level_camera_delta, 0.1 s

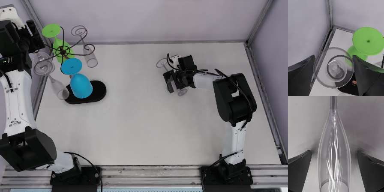R 142 935 628, -29 78 56, 89 0 46, 84. L -446 584 599, -31 30 90, 95 -1 32, 68. Camera 958, -2 86 51, 100 3 0

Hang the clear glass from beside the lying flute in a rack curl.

R500500500500500500499 L504498491500500500489
